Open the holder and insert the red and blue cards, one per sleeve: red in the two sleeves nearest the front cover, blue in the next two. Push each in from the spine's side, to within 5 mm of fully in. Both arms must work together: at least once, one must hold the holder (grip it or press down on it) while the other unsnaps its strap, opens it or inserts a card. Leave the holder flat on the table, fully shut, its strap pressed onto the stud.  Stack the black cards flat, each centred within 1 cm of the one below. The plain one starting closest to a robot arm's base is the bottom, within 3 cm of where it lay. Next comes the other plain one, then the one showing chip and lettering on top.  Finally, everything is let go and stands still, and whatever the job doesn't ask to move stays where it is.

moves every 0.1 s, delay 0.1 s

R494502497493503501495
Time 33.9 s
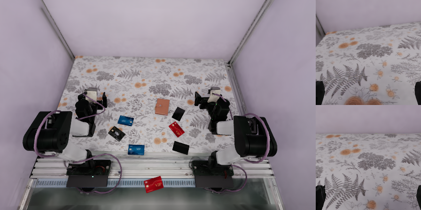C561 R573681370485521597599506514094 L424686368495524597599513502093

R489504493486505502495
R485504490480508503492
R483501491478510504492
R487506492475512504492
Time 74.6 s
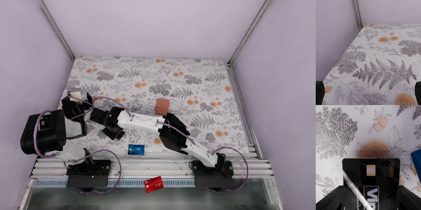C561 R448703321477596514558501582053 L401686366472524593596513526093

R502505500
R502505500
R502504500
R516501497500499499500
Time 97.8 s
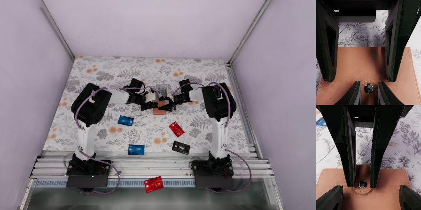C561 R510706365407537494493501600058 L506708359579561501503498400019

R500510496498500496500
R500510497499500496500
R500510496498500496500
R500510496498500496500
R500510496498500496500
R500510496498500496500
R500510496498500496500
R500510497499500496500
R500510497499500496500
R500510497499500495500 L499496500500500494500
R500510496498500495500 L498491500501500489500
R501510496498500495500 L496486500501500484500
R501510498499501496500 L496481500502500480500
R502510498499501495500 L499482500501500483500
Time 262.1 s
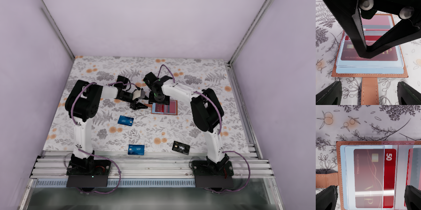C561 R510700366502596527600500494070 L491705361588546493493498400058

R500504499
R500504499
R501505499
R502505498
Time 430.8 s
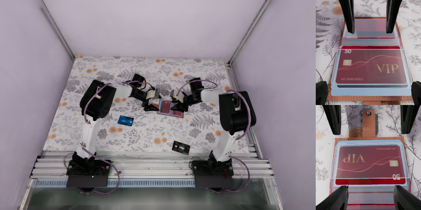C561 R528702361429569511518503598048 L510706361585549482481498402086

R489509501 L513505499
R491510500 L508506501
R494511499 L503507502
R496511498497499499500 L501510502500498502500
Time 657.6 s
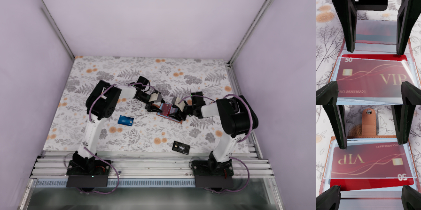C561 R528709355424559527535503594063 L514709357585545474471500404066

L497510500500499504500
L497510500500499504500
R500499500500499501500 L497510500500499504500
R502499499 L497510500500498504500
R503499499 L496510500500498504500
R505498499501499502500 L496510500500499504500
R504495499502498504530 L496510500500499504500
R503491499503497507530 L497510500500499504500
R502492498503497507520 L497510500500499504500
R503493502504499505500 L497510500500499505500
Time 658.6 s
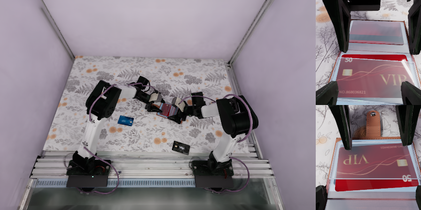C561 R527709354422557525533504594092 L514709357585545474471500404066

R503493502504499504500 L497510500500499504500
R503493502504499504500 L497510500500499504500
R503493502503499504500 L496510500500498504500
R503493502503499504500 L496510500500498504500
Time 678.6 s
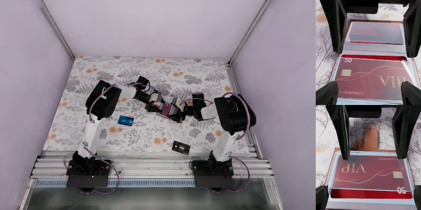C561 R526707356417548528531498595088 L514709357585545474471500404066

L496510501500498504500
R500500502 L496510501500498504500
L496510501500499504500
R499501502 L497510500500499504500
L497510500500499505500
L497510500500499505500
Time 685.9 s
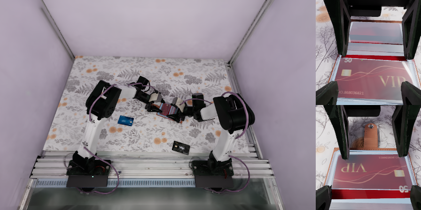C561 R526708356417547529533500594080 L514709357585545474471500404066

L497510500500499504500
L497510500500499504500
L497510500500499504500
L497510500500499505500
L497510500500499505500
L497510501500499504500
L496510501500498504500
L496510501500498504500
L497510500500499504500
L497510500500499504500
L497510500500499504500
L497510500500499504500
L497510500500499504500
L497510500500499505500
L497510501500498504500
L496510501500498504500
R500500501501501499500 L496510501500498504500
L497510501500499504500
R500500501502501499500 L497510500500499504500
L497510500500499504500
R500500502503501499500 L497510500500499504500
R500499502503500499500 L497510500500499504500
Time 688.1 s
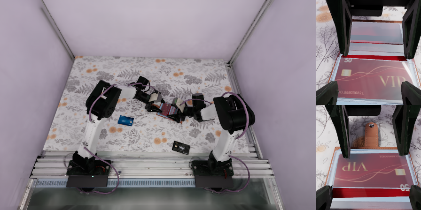C561 R526708355417548529533500594079 L514709357585545474471500404066

R500499503 L497510500500499504500
R500499503502500499508 L497510500500499504500
R500499503502501499508 L497510500500499505500
R500499504503501499506 L497510501500498504500
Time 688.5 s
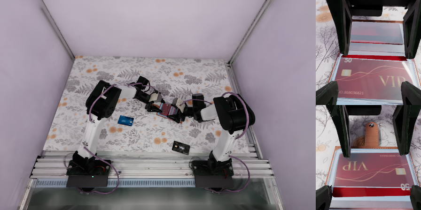C561 R526708356417548530534500594083 L514709357585545474471500404066

R499498502 L497510501500498504500
R499498502 L496510501500498504500
R499498502 L496510501500499504500
R499498502503500500500 L497510500500499504500
R499498502 L497510500500499504500
R499498503 L497510500500499504500
R499498502 L497510500500499504500
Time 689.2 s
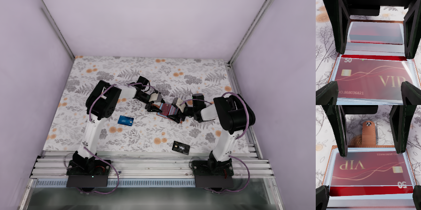C561 R527708356418548531535500594086 L514709357585545474471500404066

R499498502 L497510500500499504500
R499498502 L497510500500499504500
R499498502 L497510501500498504500
R499498502 L497510500500498504500
R499498502 L497510500500499504500
R499498502 L497510501500499504500
R499498502 L496510501500499504500
R499498502 L497510500500498504500
R499498502 L497510500500499505500
R499498502 L497510500500499504500
R499498502 L496510501500499504500
R499498502 L496510501500498504500
R499498502 L497510500500499504500
R499498502 L497510500500499504500
R499498502 L497510500500499505500
R499499502 L497510500500499504500
R499499503 L497510500500499504500
R499499502 L497510500500498504500
R499499502502499500500 L497510500500499504500
R499499503 L497510500500499504500
R499500503 L496510501500499504500
R499500503 L497510500500498505500
R499500503501498500500 L497510500500499505500
R499500503 L497510500500499504500
R499500503 L496510501500498504500
R498500502 L496510501500498504500
R498500502 L497510500500499504500
R498500502 L497510500500499504500
R499500503 L497510500500499504500
R499500503 L497510500500499504500
R499500503 L497510500500499505500
R498500502 L497510500500499504500
R498500502 L497510501500498504500
R498500502 L496510501500498505500
R499500503 L497510501500498504500
R499500503 L497510501500499504500
R499500503502498500507 L496510501500499504500
R498500502502498500507 L497510500500499504500
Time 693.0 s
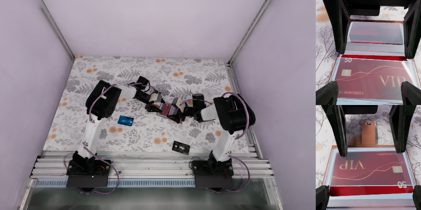C561 R527708356418548531535500594087 L514709357585545474471500404066

R498500502501498500505 L497510500500499504500
R496499501503496501500 L497510500500499504500
R496498501503496501500 L497510501500498504500
R496498501504496501500 L497510500500499505500
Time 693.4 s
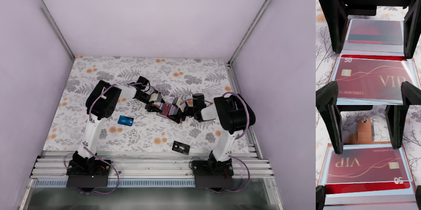C561 R528709356419550532537502593092 L514709357585545474471500404066

R496498501504496501500 L497510500500499505500
R496498501504496501500 L497510501500499504500
R496498501504496501500 L496510501500498504500
R496498501504496501500 L496510501500498505500
R496498501504496501500 L497510500500499505500
R496498501504495501500 L497510500500499504500
R496498501504494501500 L497510500500498504500
R496498500504494501500 L496510501500498504500
R496498500505493501500 L497510501500498504500
R496498500505493501500 L497510501500499504500
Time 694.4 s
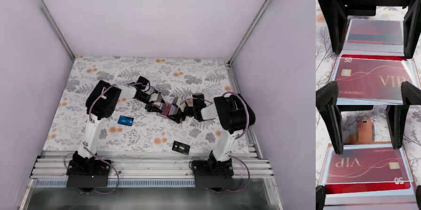C561 R527709357419550531537502593092 L514709357585545474471500404066

R497498500505493501500 L497510500500499504500
R497498500505493501500 L497510501500499504500
R497498500505494501500 L497510500500498505500
R496498500505494501500 L497510500500498505500
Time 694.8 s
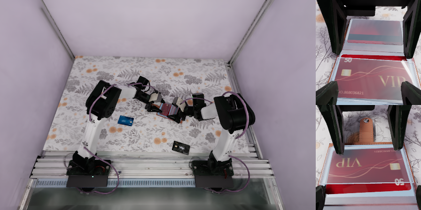C561 R527709357418550529535502594092 L514709357585545474471500404066

R497498500505494501500 L497510500500499504500
R497498500505495501500 L496510501500498504500
R497498500505495501500 L496510501500498504500
R497498500505495501500 L497510501500498505500
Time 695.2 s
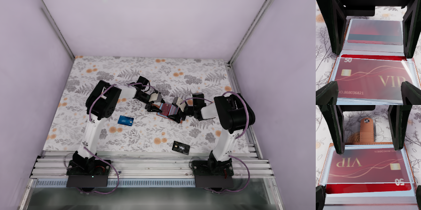C561 R527709357418550529535502594092 L514709357585545474471500404066

R497498500505495501500 L497510500500499504500
R497498500504495501500 L497510500500499504500
R497499500504496500500 L496510501500498504500
R498498500504496500500 L497510501500498505500
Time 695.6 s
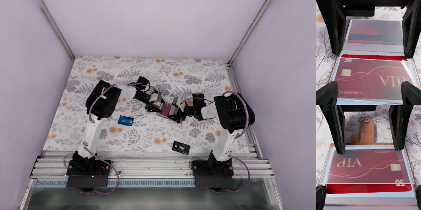C561 R527709357418549528533502594092 L514709357585545474471500404066

R498498501504496500500 L497510500500498505500
R498498500504496500500 L497510500500499504500
R498498500504497500500 L496510501500498504500
R498499500504497500500 L496510501500498504500
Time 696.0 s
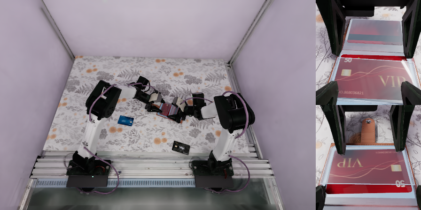C561 R527709357417549527532502595092 L514709357585545474471500404066

R498499500503498501500 L497510501500498505500
R499499500503498501500 L497510500500499504500
R499499500503498501500 L497510501500499504500
R499499500503498500500 L496510501500498504500
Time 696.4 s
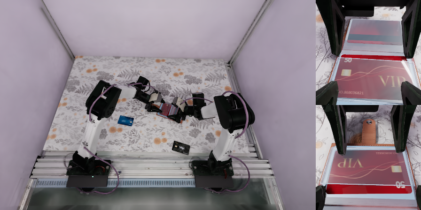C561 R527709357417549527532501595092 L514709357585545474471500404066

L497510501500498505500
L497510500500499505500
R499499500503499500500 L497510500500499504500
R499499500503499500500 L496510501500498504500
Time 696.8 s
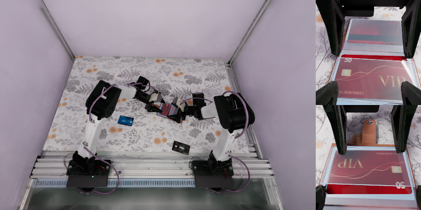C561 R527709357417549527531500595092 L514709357585545474471500404066

R499499500504499500500 L496510501500498504500
R499498500505499499500 L497510501500498505500
R499498500505499499500 L497510500500499504500
R499498500506499499500 L497510500500499504500
R498498500506499499500 L496510501500498504500
R498498500506498499500 L497510501500498505500
R498498500505498499500 L497510500500499504500
R498498500505497499500 L497510500500499504500
R498498500505497499500 L496510501500498504500
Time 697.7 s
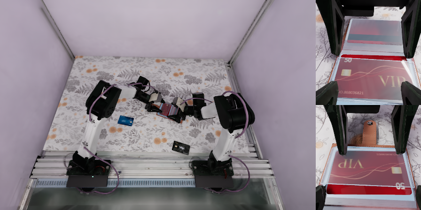C561 R527708356417548527531499595092 L514709357585545474471500404066

R497499500504496499500 L497510501500498505500
R498499500504497499500 L497510500500499505500
R498499500503498499500 L497510500500499504500
R498500500503498499500 L496510501500498504500
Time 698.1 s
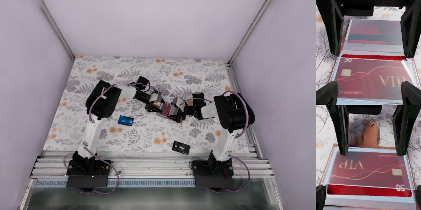C561 R527708356416548526529497596092 L514709357585545474471500404066

L496510501500498504500
L497510501500498505500
L497510500500499504500
L497510500500499504500
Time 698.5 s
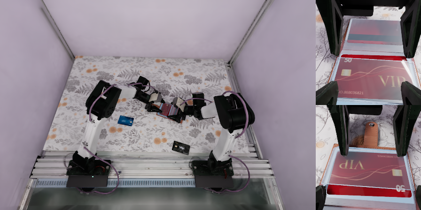C561 R526708356416548526528497596092 L514709357585545474471500404066

L496510501500498504500
L497510501500498504500
L497510500500499505500
L497510500500499504500
L497510501500499504500
L496510501500498505500
L497510501500498505500
L497510500500499504500
R499500500501499499495 L497510501500498504500
R499500500501499499495 L496510501500498504500
L497510501500498504500
R498500500 L497510501500499504500
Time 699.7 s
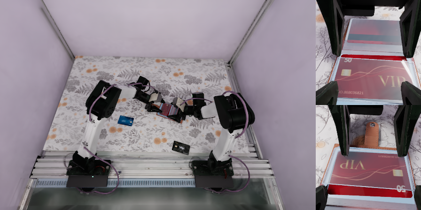C561 R526708356416548526528497596089 L514709357585545474471500404066

L497510500500499504500
L497510501500499504500
L497510501500498505500
L497510501500499504500
L497510501500499504500
L497510501500498504500
L497510500500499505500
L497510500500499505500
L497510501500498504500
L496510501500498504500
L496510501500498504500
L497510501500499504500
L497510500500499504500
L497510500500499504500
L497510500500499505500
L497510501500498505500
L497510501500498505500
L496510501500498504500
L496510501500498504500
R498500500502500499495 L496510501500499504500
R498500500502500499495 L497510500500499504500
L497510500500499505500
L497510500500499504500
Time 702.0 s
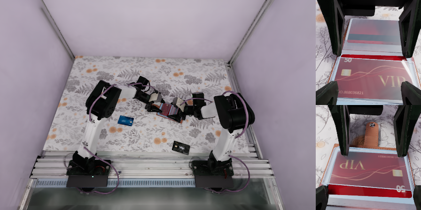C561 R526708356416548526527496596086 L514709357585545474471500404066

L497510500500499504500
L497510501500499504500
L497510500500499504500
L497510501500499504500
L497510500500499504500
L497510500500499504500
L497510500500499505500
L497510501500499504500
L497510501500498504500
L497510501500498504500
L497510501500499505500
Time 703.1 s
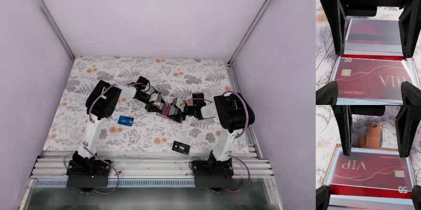C561 R526708356416548525527496596084 L514709357585545474471500404066

L497510501500499504500
L497510501500499504500
L497510501500498504500
L497510501500498504500
L497510501500498504500
L497510501500499504500
L497510501500499504500
L497510501500499504500
L497510501500498505500
L497510500500498505500
L497510500500499505500
L496510501500498504500
L496510501500498504500
L496510501500498505500
L497510500500499504500
L497510501500499504500
L497510501500498504500
L497510501500498505500
L497510500500499505500
L497510501500499504500
L496510501500498504500
L497510501500498505500
L497510500500498505500
L497510500500499504500
L496510501500498504500
L496510501500498504500
L497510501500498504500
L497510501500499504500
L497510500500499504500
L497510501500499504500
L497510501500498504500
L497510501500498505500
L497510500500499505500
R500500501501501499509 L497510501500499504500
R500500501501501499509 L496510501500498504500
R500500501501502499507 L497510501500498505500
R500500500 L497510500500499505500
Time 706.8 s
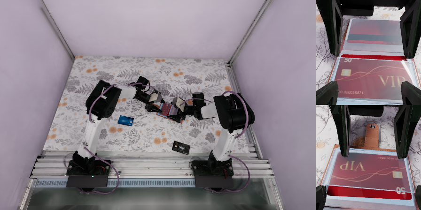C561 R526708356416547526527495596092 L514709357585545474471500404066

L497510501500499504500
L496510501500498504500
L497510501500498505500
L497510500500498505500
L497510501500499504500
L496510501500498504500
R500500499501500499495 L496510501500498504500
R500500499501500499495 L497510501500498504500
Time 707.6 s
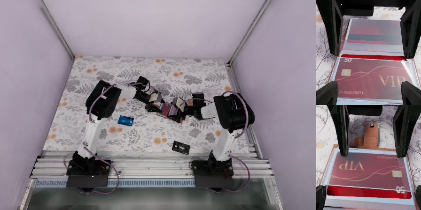C561 R526708356416547527528496596092 L514709357585545474471500404066

R500499499501500499495 L497510500500499504500
L497510500500499504500
L497510501500499504500
L497510501500498504500
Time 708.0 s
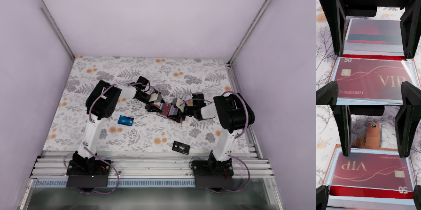C561 R526708356416547526528496596087 L514709357585545474471500404066

L497510501500498504500
L497510500500499505500
L497510501500499504500
L497510501500499504500
L497510501500498505500
L497510500500499504500
L497510500500498504500
L497510501500498505500
L497510501500498505500
L497510501500498504500
L496510501500498504500
L496510501500498504500
L497510501500498504500
L497510501500499504500
L497510501500499504500
L497510501500498504500
R501499502 L497510501500498505500
R501500502501502499500 L497510500500499505500
R502500502 L497510501500499504500
R502500502 L497510501500498504500
R501500502500501500500 L497510501500498505500
R501500502 L497510501500498505500
R501500502499501500500 L496510501500498504500
R501500502 L496510501500498504500
R501501502 L497510501500498504500
R501501502498501500500 L497510500500499504500
R501501502 L497510501500499504500
R501501502 L497510501500498504500
R501501502 L497510501500498505500
R501501502 L497510501500498505500
R501501502 L497510501500498504500
R501501502 L496510501500498504500
R501501502 L497510501500498505500
R501501502 L497510501500499504500
R501501502 L497510501500499504500
R501501502 L496510501500498504500
R501501502 L497510501500498505500
R501501502 L497510500500498505500
R501501502 L497510501500499504500
R501501502 L496510501500498504500
R501501502 L496510501500498504500
R501501502 L497510501500498505500
R501500502 L497510500500499505500
L497510501500499504500
R501500501500501499500 L497510501500498504500
L497510501500498505500
R501500501501501499500 L497510501500498505500
R501499501502501499500 L496510501500498504500
R501499501502501499507 L496510501500498504500
R501499501502502499507 L497510501500498504500
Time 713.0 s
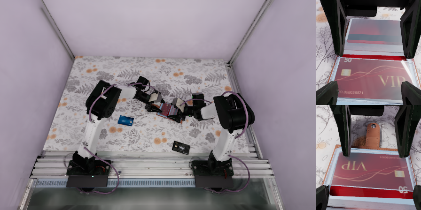C561 R526708356416547527528496596087 L514709357585545474471500404066

R502500501501502499505 L497510501500499505500
R501500499500502499500 L497510501500499505500
R501500499500502499500 L497510501500498504500
R501500499500503499500 L497510501500498504500
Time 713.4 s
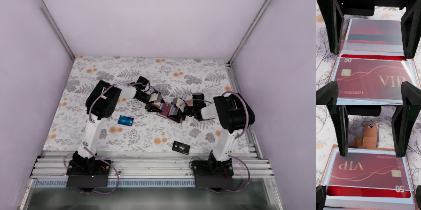C561 R526708356417547529530495595092 L514709357585545474471500404066

L497510501500498505500
L497510501500498504500
L497510501500498504500
L496510501500498504500
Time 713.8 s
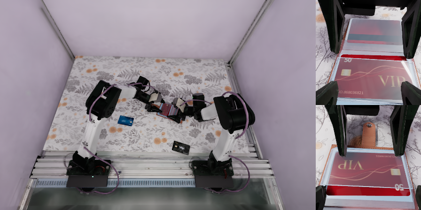C561 R527708356417547530532495595092 L514709357585545474471500404066

R500500499501501499495 L497510501500498504500
R500500499501501499495 L497510501500499504500
L497510501500499504500
R501499500501502499500 L497510501500498504500
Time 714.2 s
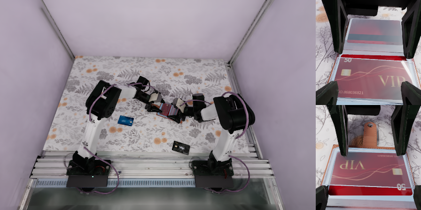C561 R527708356417547530532496595088 L514709357585545474471500404066

R501500500501503499500 L497510501500498504500
R501499500501503499500 L497510501500498504500
L497510501500499504500
L497510501500499504500
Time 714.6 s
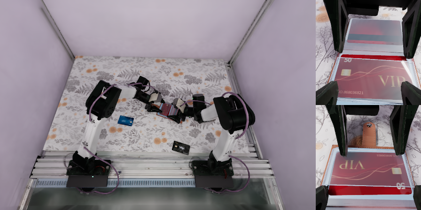C561 R527708356418547532534495594087 L514709357585545474471500404066

L497510501500499504500
L497510501500498505500
L497510500500498504500
L497510501500498504500
L497510501500498504500
L497510501500499504500
L497510501500499504500
L497510501500498504500
L497510501500498504500
L497510500500499505500
L497510501500499504500
L497510501500498504500
L497510501500498505500
L497510501500498505500
L497510501500499504500
L496510501500498504500
R500500500 L497510501500498504500
R500500501500501499500 L497510501500498505500
R500501501499500499500 L497510501500499504500
R500501501498500500500 L497510501500498504500
R500501501497500500500 L497510501500498504500
R500502501496500500500 L497510501500498505500
R500502501496500501500 L497510501500498504500
